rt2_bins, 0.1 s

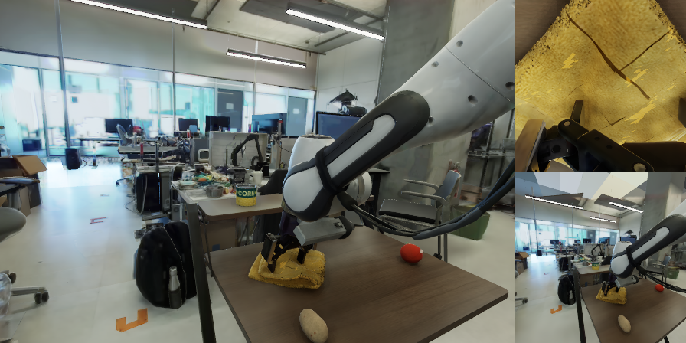R 772 207 11, 21 3 -98, -9 100 1, 89. Camera 263 526 361, 90 -40 -17, -40 -92 4

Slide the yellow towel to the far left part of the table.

0 128 128 131 128 128 128 1
